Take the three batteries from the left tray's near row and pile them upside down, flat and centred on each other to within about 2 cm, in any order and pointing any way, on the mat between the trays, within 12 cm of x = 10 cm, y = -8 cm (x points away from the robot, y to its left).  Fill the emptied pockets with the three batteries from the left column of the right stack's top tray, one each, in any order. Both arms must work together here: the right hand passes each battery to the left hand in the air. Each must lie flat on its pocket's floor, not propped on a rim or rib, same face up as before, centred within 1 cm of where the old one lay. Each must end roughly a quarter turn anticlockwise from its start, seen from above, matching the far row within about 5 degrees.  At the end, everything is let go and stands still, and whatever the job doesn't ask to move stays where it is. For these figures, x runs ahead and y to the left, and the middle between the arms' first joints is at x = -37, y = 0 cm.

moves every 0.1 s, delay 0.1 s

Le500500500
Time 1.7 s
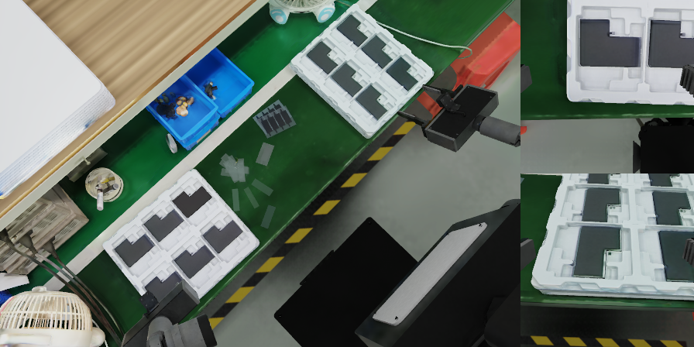C576 R597763364444560557569497572093e697745286 L443764239479595522572500569092e478748192

L499501503500497499500e498499500
L498503504501494497500e497498499
L498505504501492496500e496498498
L497507505501489495500e495497498
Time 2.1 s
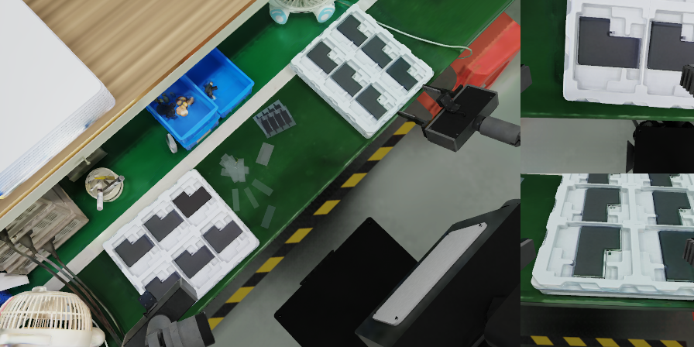C576 R597763364444560557569497572093e697745286 L443765239480596521569499572092e478748191

L496508506501487494500e494497498
L495509506500485494500e493496498
L495511505500483493500e492496497
L495512505501481492500e492496496
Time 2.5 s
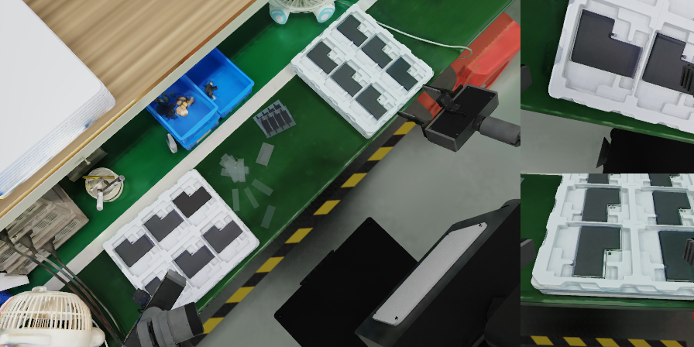C576 R597763364444560557569497572093e697745286 L441769241485597517549492587092e475747190

L495513505501480492500e491495496
L494513505500479492500e491495496
L495514504500477491500e490494497
L495514503500476491500e491494496
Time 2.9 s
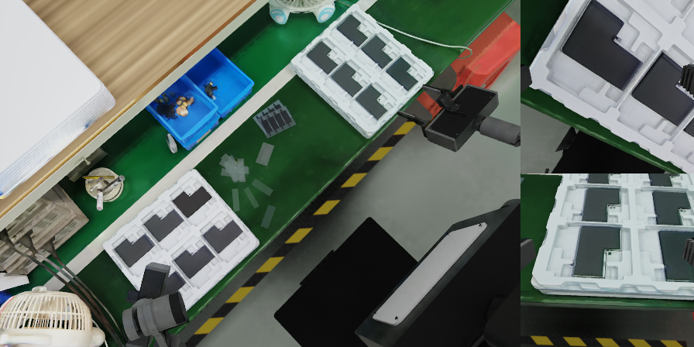C576 R597763364444560557569497572093e697745286 L439775243492599514517487598092e471745188

L495514502499476491500e491494497
L496513502499476491500e491494497
L495513501499476491500e491494496
L495512501499477491500e492494496
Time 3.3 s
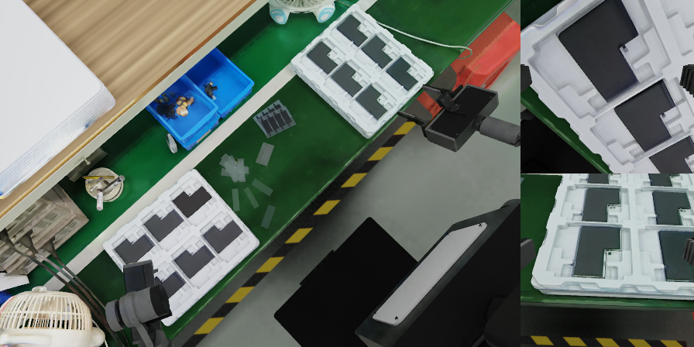C576 R597763364444560557569497572093e697745286 L437782244501599511478489597092e468742187

L496511500498479492500e493494497
L497509500498480493500e493495497
L497508500499482494500e494496496
L497506500499485495500e496497497
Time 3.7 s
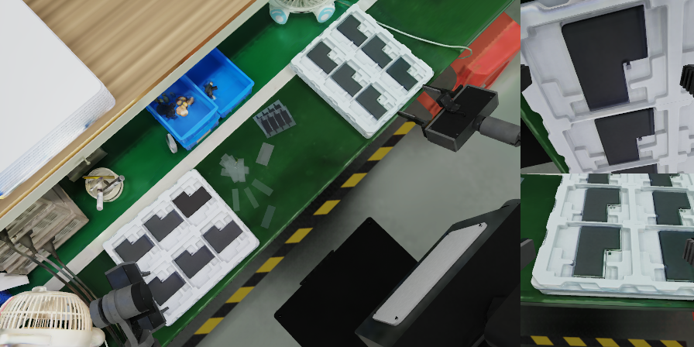C576 R597763364444560557569497572093e697745286 L435787244509599510447496585092e464740185

L498505500499488496500e496497498
L499504501499491497500e497498499
L500502500500495498500e498498500
Le499499500
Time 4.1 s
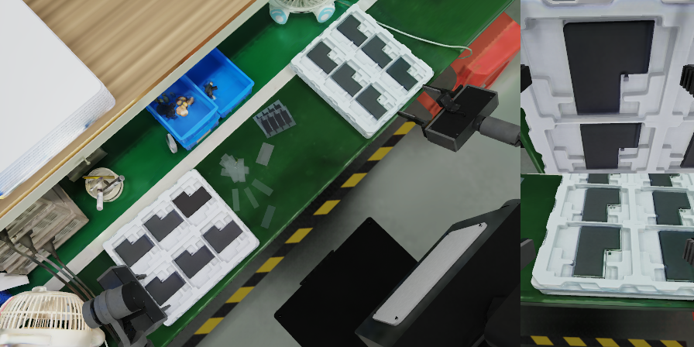C576 R597763364444560557569497572093e697745286 L434789243512599511434500575092e463739184

hold
hold
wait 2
R496498498500495502464 L500505501500499500481
R492496496500489504464 L501510501500499500481
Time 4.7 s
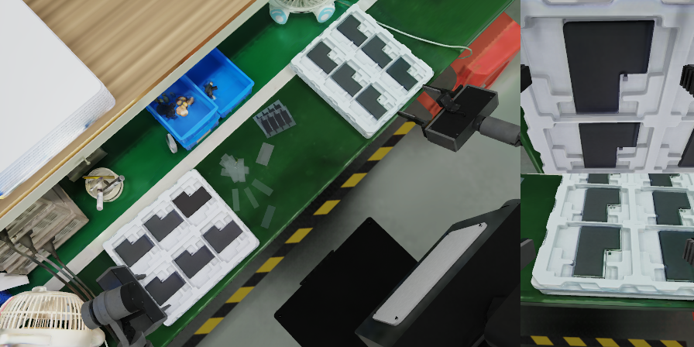C576 R597763364444560557569497572093e697745286 L434789243513599511433500574092e463739184

R491496495500488504474 L501512501500499500489
R491496495500488504487 L501513501
R491496496500488504495 L501512500
R492496495500488504500 L500511500
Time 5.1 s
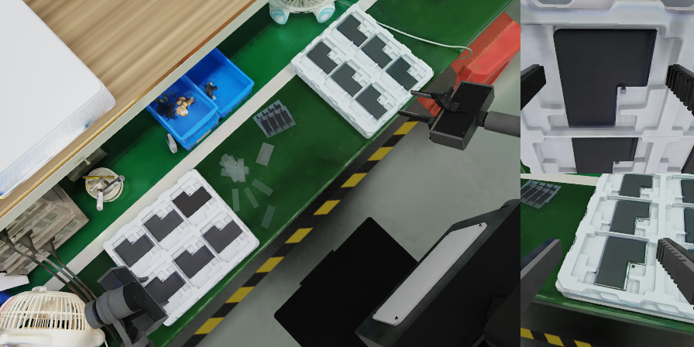C576 R592761361429555544554502584059e709735295 L433793244512599512432500573075e464740183

R492495495500488505500 L500508500
R491495496500488505500 L500506500
R491496496500488504500 L500507500
R492496495500488504500 L500506500
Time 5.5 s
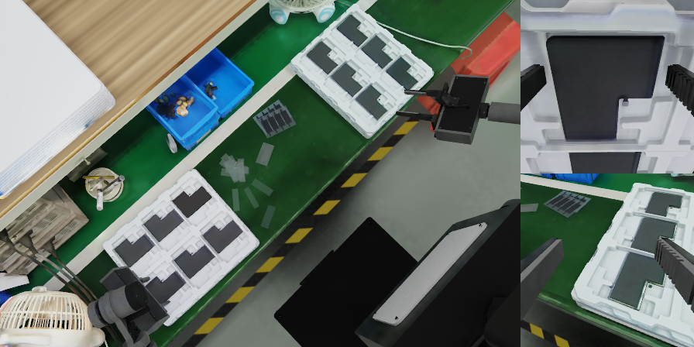C576 R589759359419550531537504593057e717725308 L433797244512599512432500573074e465741182

R492495495500488504500 L501503500500500500480
R491495495500488504500 L500501500500500500480
R491495497500488504500 L500500502500500500488
R491494496499489505500 L502500502500500499490
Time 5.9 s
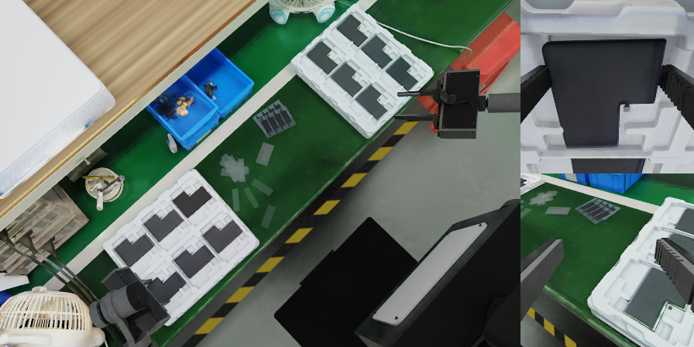C576 R585757357412545514519505598057e720716320 L433798243512599511432500573065e465742182

R491495496499489505500 L500495500500500500490
R491495495499488505500 L500492500500500500490
R495496497499493503500 L500494500
R496497499500495502500 L500494500
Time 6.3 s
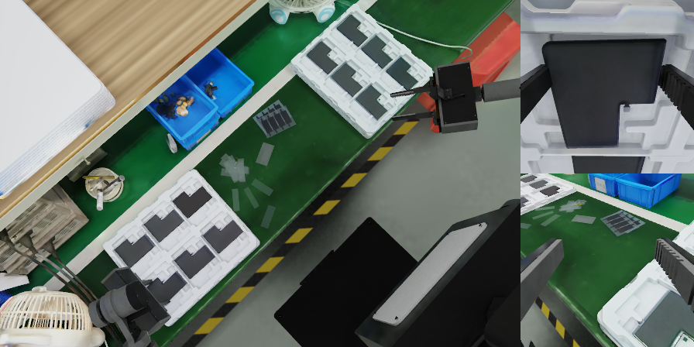C576 R582755355408539499502506600057e716722322 L434797243512599510431501573065e465741183

R494497497501492503500 L500492501
R494496497500493503500 L500493500
R497494498500491504500 L500492500
R499493499500488505500 L500489500
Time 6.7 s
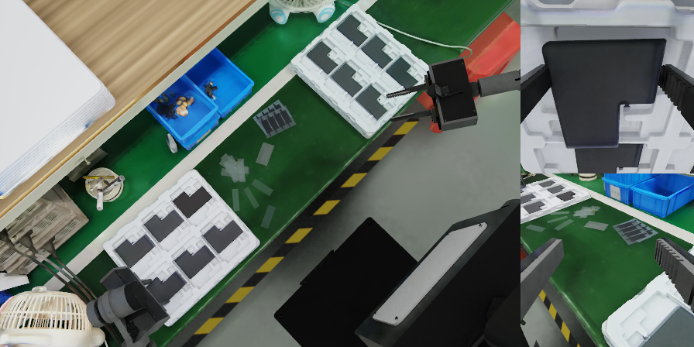C576 R580754354407535489490506599057e712727325 L434794243513599510432501573065e464741183

R499492500500488504500 L500488501
R499492500500489504500 L500488501
R500492500500489505500 L500488500
R500492500500488505500 L500489500
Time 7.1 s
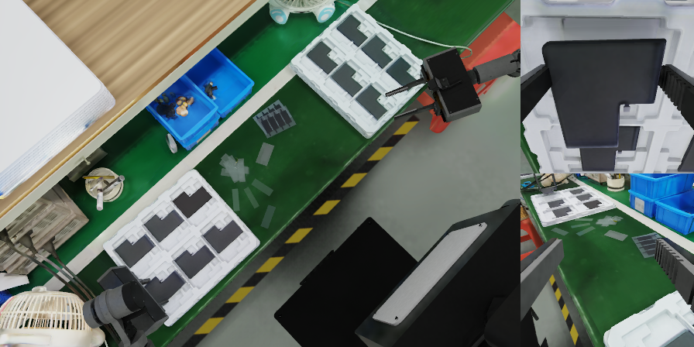C576 R580751353408529472472505596057e705732330 L434789243513599511432501573065e463739184

R500494501500493503500 L500494500
R499498500
hold
hold
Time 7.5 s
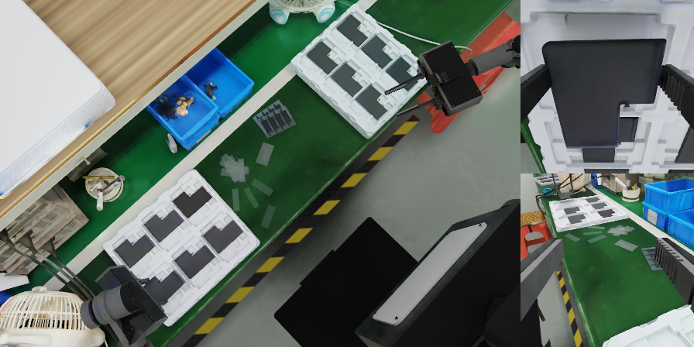C576 R579749354410526465464503593057e701734334 L434787243513599511432501573065e463739185

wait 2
R499500502e498501501
R495500506502501501500e492507500
R489501511505501502500e484514499
R482502516506502503500e474521500
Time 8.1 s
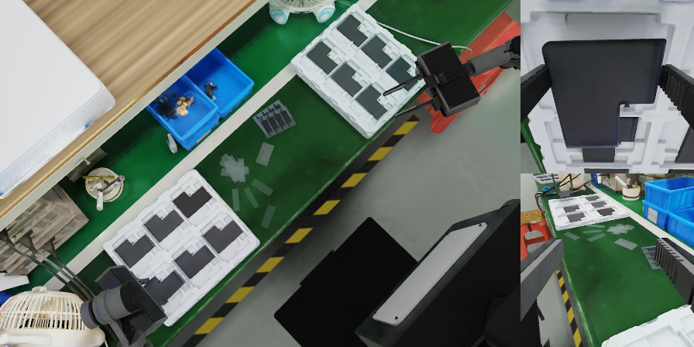C576 R578750354410526465464502593057e698737333 L434787243513599511432501573065e463739185

R476501521506503504500e465525499
R470502523506502505500e455527500
R465501523506502505500e447526500
R460501520504502504500e440523499
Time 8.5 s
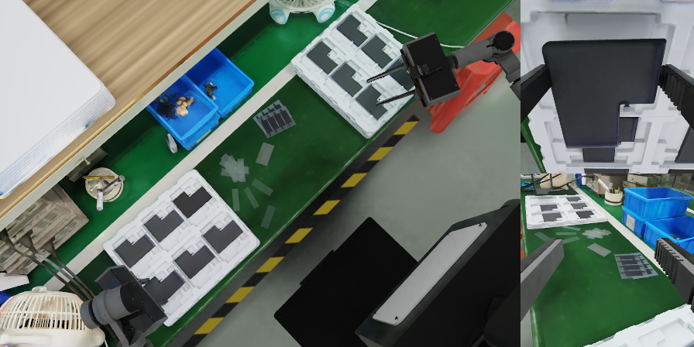C576 R569751362408524470467492594057e685746333 L434787243513599511432501573065e463739185

R452499513502501504500e432520498
R447498506500499504500e428513497
R443496496499496503500e425505496
R440494484497494502500e424498495
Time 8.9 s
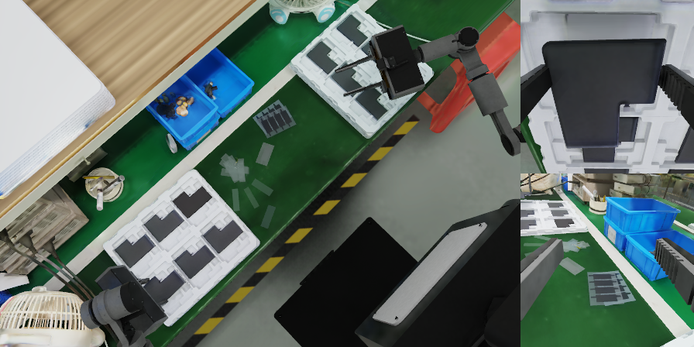C576 R549751369406520472469486594057e657754333 L434787243513599511432501573065e463739185

R437488472496491503500e424491492
R438484459496488502500e428484491
R441481447495485501500e433479488
R447477440496483501500e439475486
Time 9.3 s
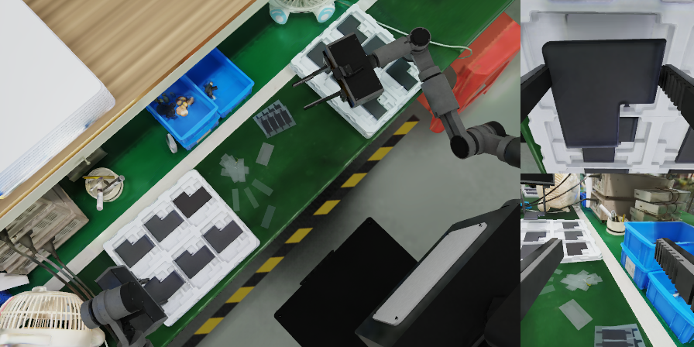C576 R520747355411516457455490589057e622749329 L434787243513599511432501573065e463739185

R456475437497483501500e447473485
R465475436498483501500e456474484
R474478441499484500500e465476486
R483481451499487500500e473479488
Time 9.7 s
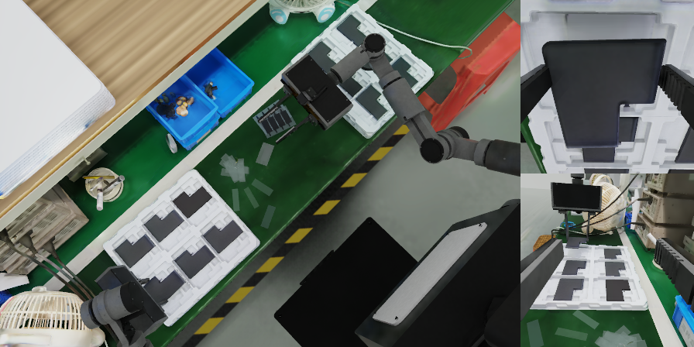C576 R503737329425513435434493575057e600739323 L434787243513599511432501573065e463739185

R490485463500490500500e482485490
R494491478500494500500e490491495
R498497492e496496498
hold
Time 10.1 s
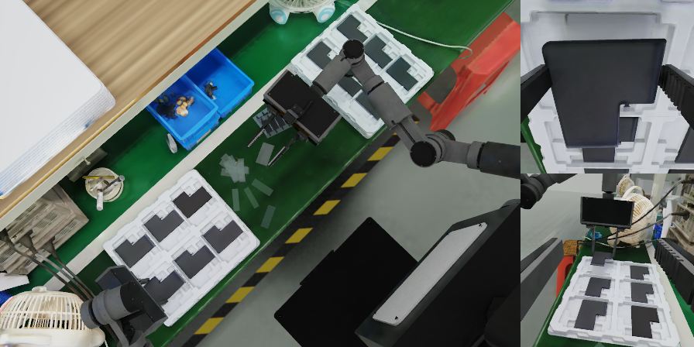C576 R498732315434513426425494566057e593733319 L434787243513599511432501573065e463739185

hold
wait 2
L504501505502501498490e502501502
L516504519507502491490e506503509
L533505537513504483490e512505518
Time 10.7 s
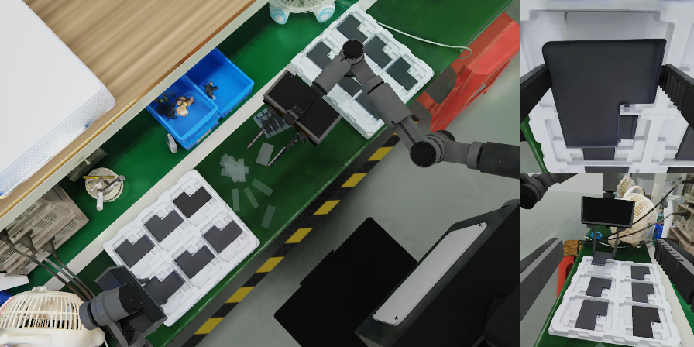C576 R499732315434513426425494566057e593733319 L436787245516598513432501574065e464739186

L548502555520505477490e518506526
L560493569526505471490e523506532
L569479579532504468490e527504536
L571463583536502467490e531503537
